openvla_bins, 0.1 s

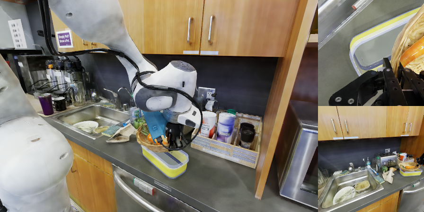R 46 162 620, -5 79 61, -30 -60 75, 11. Camera 483, 1 -94 -33

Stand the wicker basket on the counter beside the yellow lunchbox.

128 123 126 128 128 128 1
